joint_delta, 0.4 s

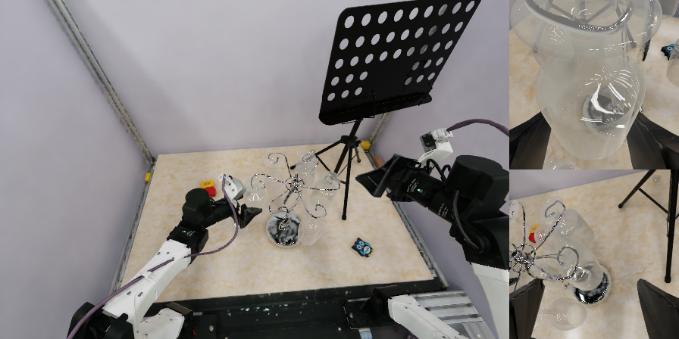R joints 4 51 82 -49 -14 21, 251 -245 402, 91 27 -32, 12 -90 -41, 86. L joints -24 69 42 20 40 4, 299 63 250, 44 -89 -10, -90 -44 0, 67. Camera -60 75 845, 64 -3 -77, -7 -100 -2

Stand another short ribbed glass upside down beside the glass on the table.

L505502513509513497485
